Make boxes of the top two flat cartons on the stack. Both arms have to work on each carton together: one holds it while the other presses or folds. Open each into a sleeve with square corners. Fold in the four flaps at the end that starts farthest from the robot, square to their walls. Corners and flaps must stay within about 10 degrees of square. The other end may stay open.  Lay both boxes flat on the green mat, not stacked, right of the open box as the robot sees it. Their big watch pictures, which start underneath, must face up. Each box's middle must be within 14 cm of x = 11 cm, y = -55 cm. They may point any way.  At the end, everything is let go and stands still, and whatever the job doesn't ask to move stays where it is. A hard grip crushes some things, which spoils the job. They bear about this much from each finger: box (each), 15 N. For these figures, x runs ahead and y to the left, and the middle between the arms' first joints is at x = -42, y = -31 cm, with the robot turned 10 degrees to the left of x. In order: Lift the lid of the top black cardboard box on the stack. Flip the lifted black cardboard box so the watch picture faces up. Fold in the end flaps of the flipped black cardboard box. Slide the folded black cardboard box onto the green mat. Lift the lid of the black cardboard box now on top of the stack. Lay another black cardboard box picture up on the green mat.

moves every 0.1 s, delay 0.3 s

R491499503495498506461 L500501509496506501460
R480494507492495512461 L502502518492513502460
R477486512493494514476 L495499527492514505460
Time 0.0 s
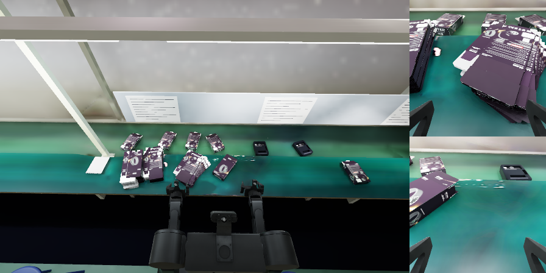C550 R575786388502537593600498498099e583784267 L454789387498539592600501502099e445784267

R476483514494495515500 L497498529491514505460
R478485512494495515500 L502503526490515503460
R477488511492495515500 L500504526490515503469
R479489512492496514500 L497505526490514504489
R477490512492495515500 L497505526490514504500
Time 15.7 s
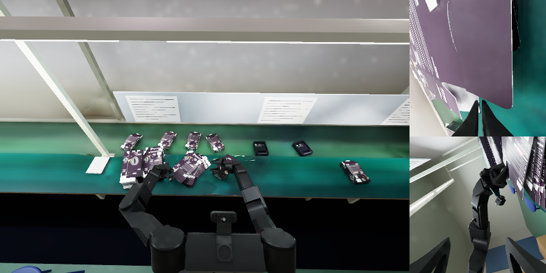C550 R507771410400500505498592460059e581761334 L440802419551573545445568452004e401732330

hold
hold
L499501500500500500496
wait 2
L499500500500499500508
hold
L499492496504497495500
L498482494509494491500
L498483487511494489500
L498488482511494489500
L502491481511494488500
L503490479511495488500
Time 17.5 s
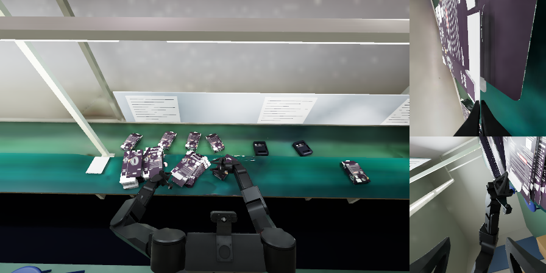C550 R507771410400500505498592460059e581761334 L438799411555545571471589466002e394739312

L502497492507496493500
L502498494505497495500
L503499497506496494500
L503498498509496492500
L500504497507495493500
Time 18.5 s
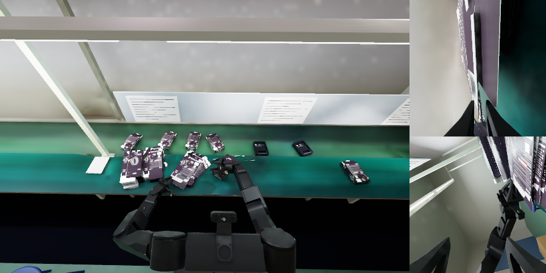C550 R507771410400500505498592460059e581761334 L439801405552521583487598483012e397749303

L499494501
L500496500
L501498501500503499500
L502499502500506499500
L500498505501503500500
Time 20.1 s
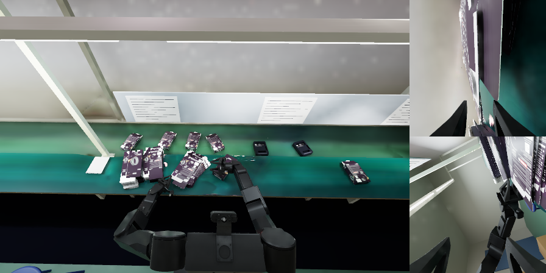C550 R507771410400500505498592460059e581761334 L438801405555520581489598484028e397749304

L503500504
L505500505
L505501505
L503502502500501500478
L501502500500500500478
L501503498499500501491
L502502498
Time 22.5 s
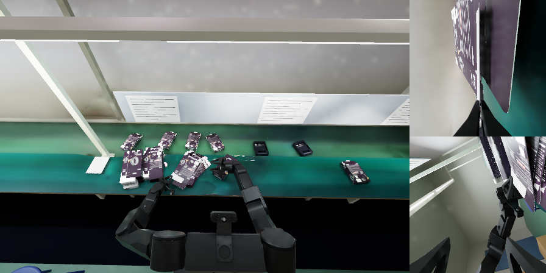C550 R507771410400500505498592460059e581761334 L439801407555520581489598484002e398750305

L499489500
L500484500
L497483500
L505484496503496499500
L514485492505492498500
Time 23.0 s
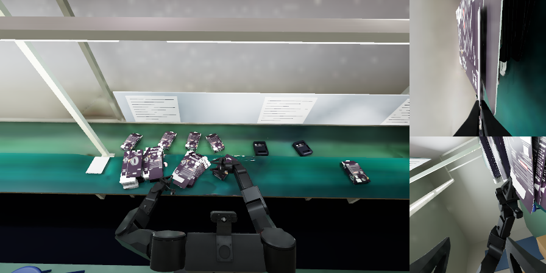C550 R507771410400500505498592460059e581761334 L441799407555520581489598483002e398749305

L523489485504493497500
L525490485504493497500
L524486488505492496500
L524486488505492496500
L527488487505493496500
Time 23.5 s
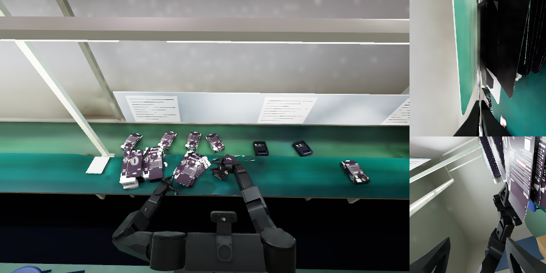C550 R507771410400500505498592460059e581761334 L444795405546517587490599486002e396749301

L527488487505492496500
L523489488504492496500
L520490490504494496500
L515491492503495497500
L508495496502497497500
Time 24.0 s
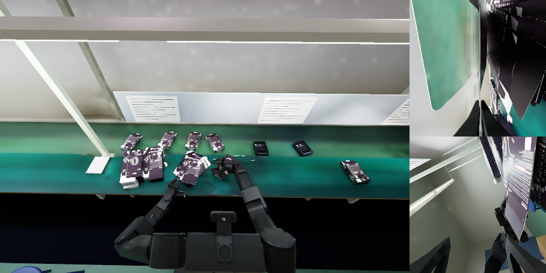C550 R507771410400500505498592460059e581761334 L453790399531508595493600493002e398754296

L507494496502498497500
L505496497501497498500
L507496496502497498500
L507496496502497498500
L506497496501497498500
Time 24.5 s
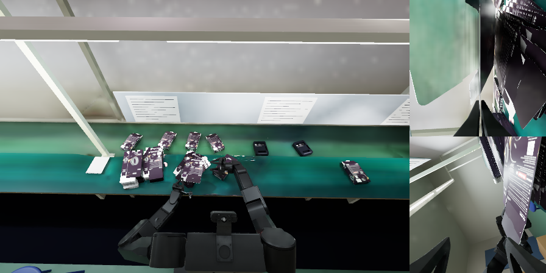C550 R507771410400500505498592460059e581761334 L460787395523503597497600497002e402758294

L506496496501497498500
L505496497501497498500
L503498498
hold
hold
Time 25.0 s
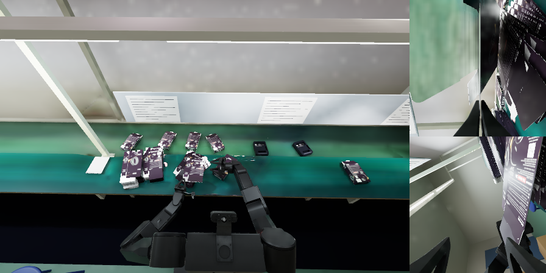C550 R507771410400500505498592460059e581761334 L463785394519501598498600500002e404761293

hold
hold
hold
hold
hold
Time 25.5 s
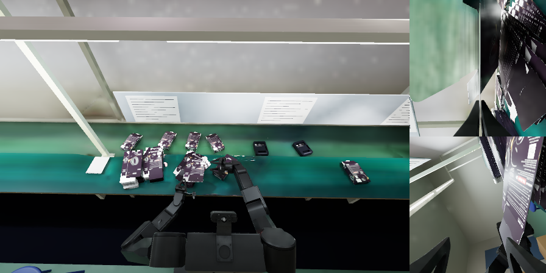C550 R507771410400500505498592460059e581761334 L464785394518500598499600500002e405761293

hold
R496511490502501500500
R493522481504501500500
R493523478
R489524483
R485518490
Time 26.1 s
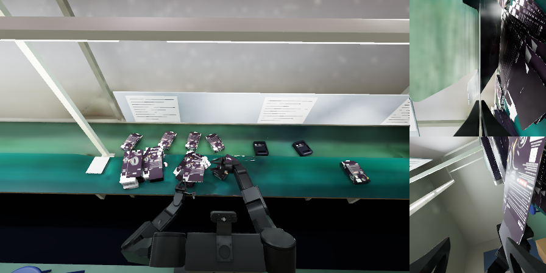C550 R507771411400500506497592462059e581761334 L464785394518500598499600500002e405762293

R481512495
R475510495
R471503496
R472501497
R477496499
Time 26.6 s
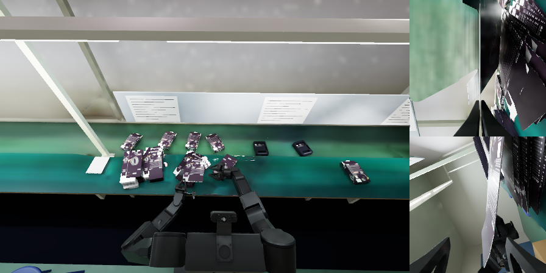C550 R504781405400500508497593464059e579766329 L464785394518500598499600500002e405762292

R482491502
R488488503
R490487503
R490486502
R489484503
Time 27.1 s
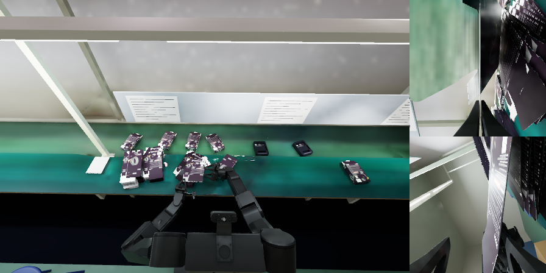C550 R496781405400500507497593463059e574766330 L464785394518500598499600500002e405762292

R486481503503499501500
R484480503503499502500
R482481501502499502500
R481483501e493494508
R483486500502498502500e494494507
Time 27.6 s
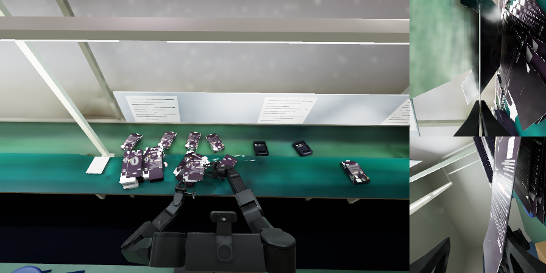C550 R495778408400501508498592462059e574764333 L464785394517500598499600500002e405762292

R485490499502497500500
R488494500
R488497498
R490498497
R491499497
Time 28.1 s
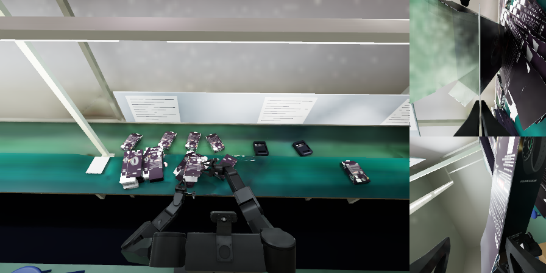C550 R491773409400500508497593463059e572762335 L463785394517500598499600500002e405762292

R491498497
R492498497
R492498497
R493498498
R496499499
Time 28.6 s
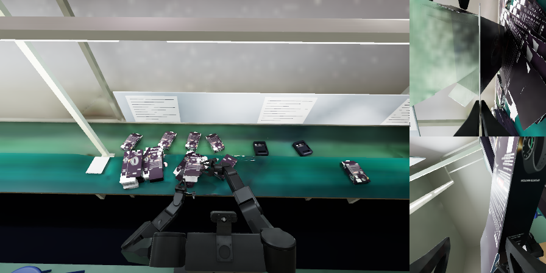C550 R490773409400500507497593463059e572762335 L463785394517500598499600500002e405762292

hold
hold
hold
R508504500
R516507500
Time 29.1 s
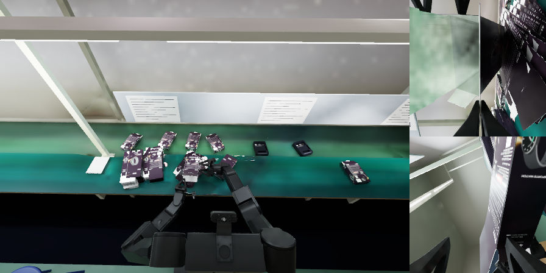C550 R488772408400500506497593463059e571762336 L463785394517500599499600500002e405762292

R519519499
R520531497
R516535498498502498500
R510533498497502498500
R499519500497501499500
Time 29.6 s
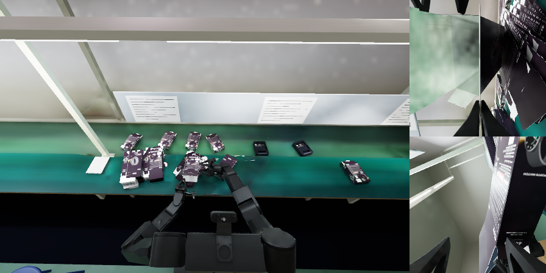C550 R489772408400498505496594466059e571762336 L463785394517500599499600500002e405762292

R491510501
R484503500
R480497501
R484498501
R490501501
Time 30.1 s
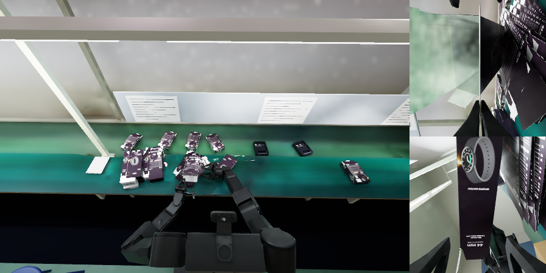C550 R490784407400500507498593463059e570762335 L463785394517500599499600500002e405762292

R495503500
R495503500
R494501501
R492500501
R492500501
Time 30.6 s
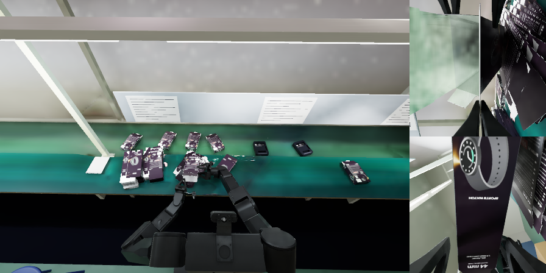C550 R484783408400500506497593463059e565761337 L463785394517500599499600500002e405762292

R496500500
R498501500
R499501500
R499501500500501500481
R499500500500500500481
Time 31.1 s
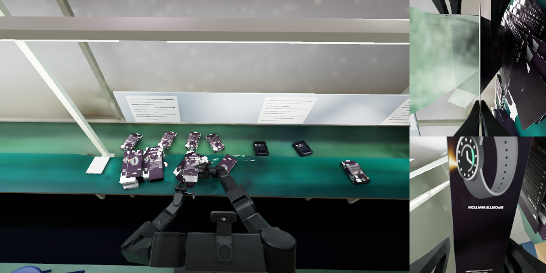C550 R481783408400500506497593463059e563760338 L463785394517500599499600500002e405762292

R499500499500500500491e503498502
hold
R502502498
R503500501
R503500501
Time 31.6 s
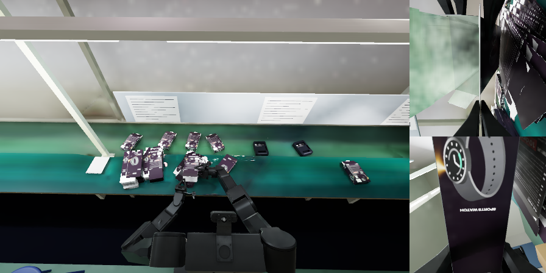C550 R480783408400500507497593463042e563759339 L463785394517500599499600500002e405762292

hold
hold
hold
L500499500500500500514
L500499500500500500509
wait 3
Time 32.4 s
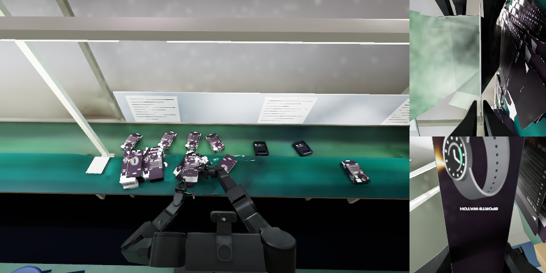C550 R479784408400501506498593463042e563759339 L463785394517501599499600500009e405762292

hold
L495499486
L489499472
L488503469
R503490500 L485496471
R507481500 L487483472
R507480500 L490484476
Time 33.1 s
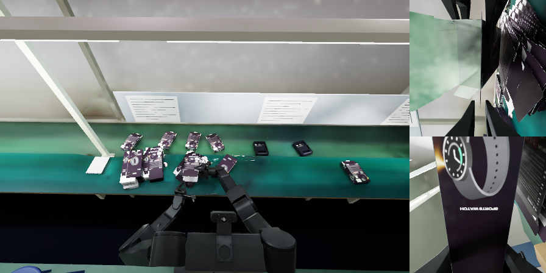C550 R480783408400500506498593463042e563759339 L463786387518500598501600499011e403761288

R512482500508502499500 L504488489496502494495
R517482499512505496500 L516487499492503487495
R524480497514506495500 L523481501492504484495
R523479497515505494500 L523480502491504484500
R522484496515505494500 L522478505492504484500
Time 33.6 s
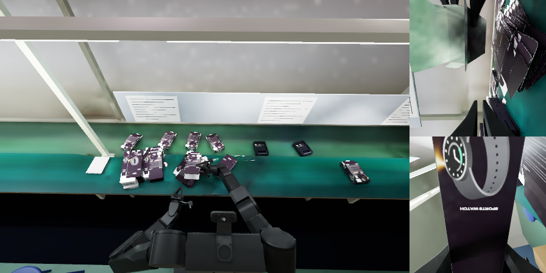C550 R483776409400501508498594466042e567760337 L459783377518504598503600495006e397755281

R524490495516505494500 L522474506494503484500
R527498495516506493500 L523477505493503484508
R529502496515506493500 L524478504492503483500
R528499496515506494500 L523478506493503484500
R527498496514507493500 L523478506493503484500
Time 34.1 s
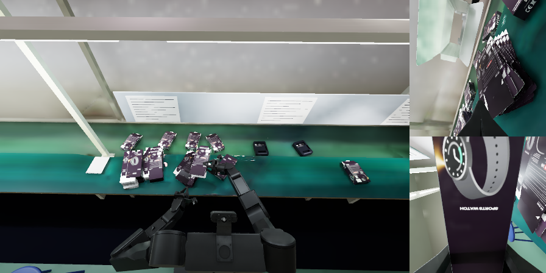C550 R497768409403509523508599494042e582765330 L471778376528520594532590471000e397756284

R527498496514507493500 L522479505492503484500
R528497496515506494500 L522478505493503484500
R529498497515506493500 L522479506492502484500
R530500497515507493500e516505481 L522480505492502484500
R530498498515507494500e514505480 L522479505493503484500
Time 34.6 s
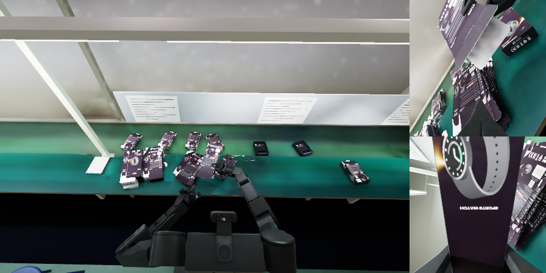C550 R512768408409514538522596519042e594767322 L483772376541529587554569452000e401759288

R529498498514507495500 L521481505492503484500
R531498499514507493500 L521480506492503484500
R533498500514508493500 L521480506491503484500
R532498499514508494500 L521481506492502484500
R530500498514507494500 L521481506492502484500
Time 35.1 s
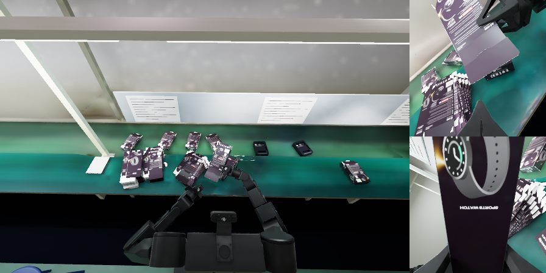C550 R526767407415512552537583541042e602768313 L495766376554532578567539437000e408764292

R528500498513507494500 L519485505491502486500
R525501500510506495500 L514487507494501489500
R519499499508504496500 L511489507495501490500
R512500500505503497500 L505494506497500494500
R511501500504503498500 L499498508
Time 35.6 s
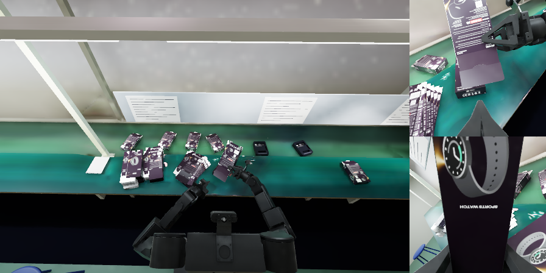C550 R541766407424506565552565555042e610767306 L506759376567529569570508429000e415769297

R511501500505503498500 L496501507
R512502500504503498500 L497501507
R512502500503503498500 L497501507
R511502500503503497500 L498500505
R510502500504503497500 L499500503
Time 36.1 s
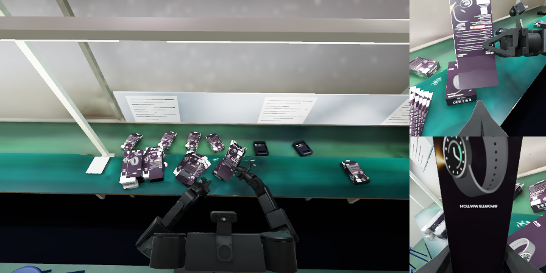C550 R546765406427502569557557559042e613766304 L509757376570526567569501428000e418770298

R510500500504502498500
R507501500
R506503501514501485500e502499499
R504503501528501472500e505496501
R505500503530501471500
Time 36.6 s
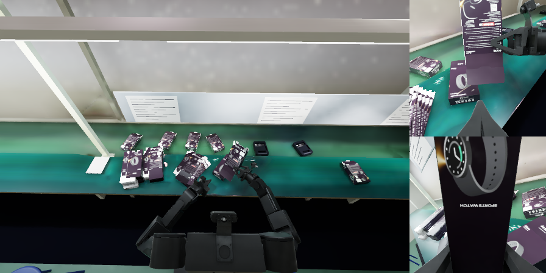C550 R549764406429500571561551560042e615766302 L508757377569527568570501429000e418770298

R505501503531501469500
R501495502532500469500
R497494500532499469500
R496494499532498469500
R497495499531499469500
